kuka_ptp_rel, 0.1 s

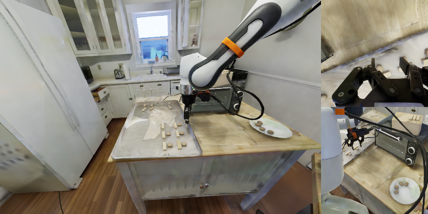R joints -11 27 17 -114 -13 137 -16, 591 67 75, -3 0 -100, -52 85 2, 59. Camera 298 483 428, 71 -53 -47, -63 -78 -7

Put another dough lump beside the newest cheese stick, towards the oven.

PTP_REL {A1 -0.63, A2 -1.61, A3 -0.40, A4 -2.50, A5 0.68, A6 1.00, A7 0.92}
GRIP(59.1)
